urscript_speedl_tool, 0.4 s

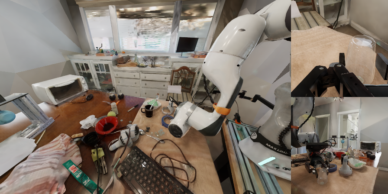R 351 458 493, 63 35 70, 74 0 -67, 46. Camera 518, 0 52 85, 100 0 0

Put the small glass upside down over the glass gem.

speedl(in_tool([-0.029, -0.004, 0.006, 0.00, 0.00, 0.00]), a=5)
rq_move(237)
